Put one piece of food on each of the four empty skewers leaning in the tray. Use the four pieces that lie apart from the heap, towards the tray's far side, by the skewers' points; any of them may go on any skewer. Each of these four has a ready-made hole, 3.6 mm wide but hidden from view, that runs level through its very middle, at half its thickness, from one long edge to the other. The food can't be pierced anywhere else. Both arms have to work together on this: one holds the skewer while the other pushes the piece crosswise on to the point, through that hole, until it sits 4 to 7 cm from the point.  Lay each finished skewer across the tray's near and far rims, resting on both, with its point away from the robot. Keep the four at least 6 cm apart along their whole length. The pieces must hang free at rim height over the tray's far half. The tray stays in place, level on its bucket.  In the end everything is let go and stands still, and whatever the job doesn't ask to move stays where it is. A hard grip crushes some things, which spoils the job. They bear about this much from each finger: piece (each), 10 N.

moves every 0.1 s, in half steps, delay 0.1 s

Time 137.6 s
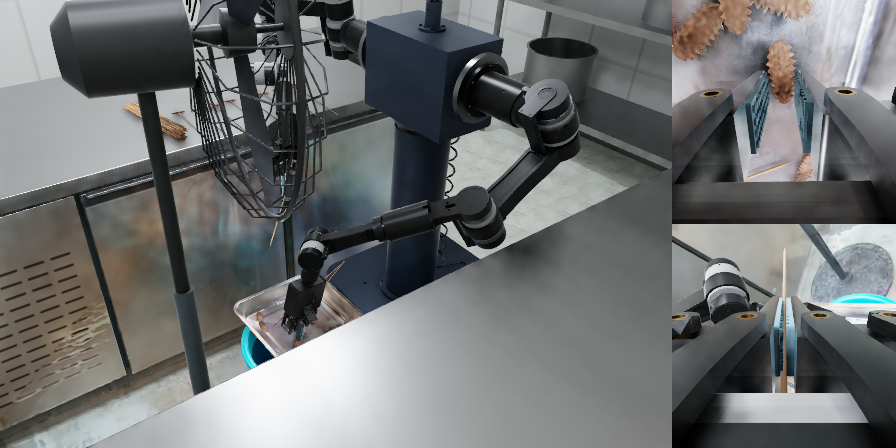C534 R470696568505561421434561543001 L472795541480598504425487435017

L493500503502524501500
L492498504501522503500
L493498503501520503500
L495498504503520502500
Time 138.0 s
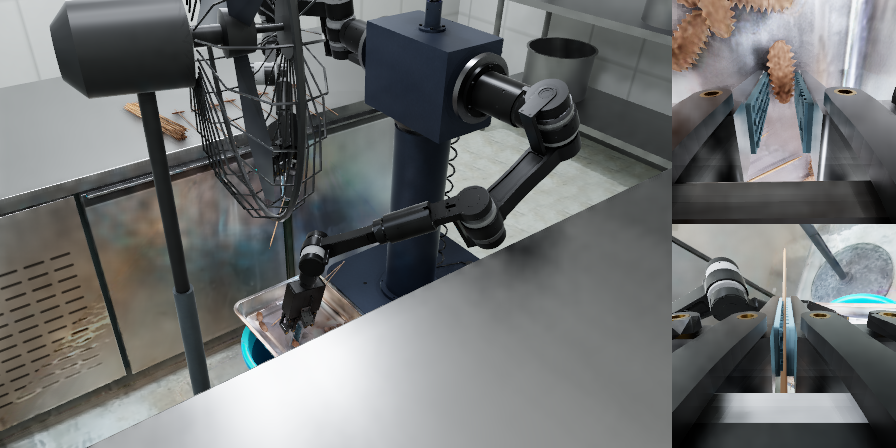C534 R470696568505561421434561543001 L471795541479598508416486448017

L495498504502520501500
L496500502502514501500
L496500502502512501500
L496500502502514501500
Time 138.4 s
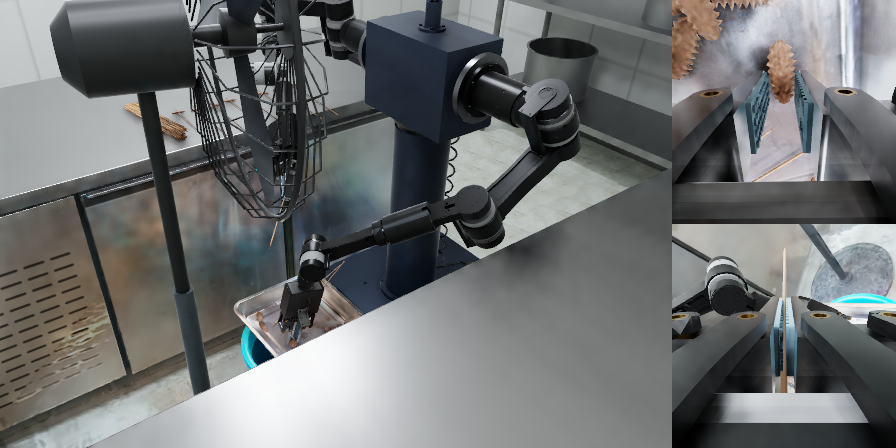C534 R470696568505561421434561543001 L470795542480597512410486460017

L495502504502514501500
L495502504501514503500
L498502503502508501500
L500504500500504500500
